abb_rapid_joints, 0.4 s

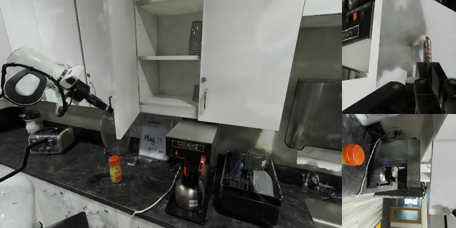R joints 2 -68 14 -146 0 128 15, 351 95 578, 76 -6 -65, 6 100 -2, 9. Camera 154 -624 778, 56 78 -30, 81 -58 0
MoveAbsJ [1.7,-68.2,13.6,-146.4,-0.5,128.0,14.5], vmax, fine, tool0;
g_MoveTo 8.9;

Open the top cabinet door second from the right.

MoveAbsJ [3.6,-71.4,15.2,-147.2,1.0,126.2,16.0], vmax, fine, tool0;
g_MoveTo 0.6;
